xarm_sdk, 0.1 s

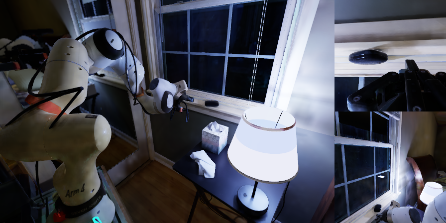R 720 276 241, 84 7 -55, -9 100 -1, 2. Camera 38 -446 686, 49 74 -46, 81 -58 -7
arm.set_servo_cartesian([719.8, 276.5, 241.4, -178.9, 56.9, -174.0])
arm.set_gripper_position(23)

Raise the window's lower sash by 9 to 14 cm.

arm.set_servo_cartesian([743.3, 304.9, 236.6, -180.0, 58.4, -170.0])
arm.set_gripper_position(26)
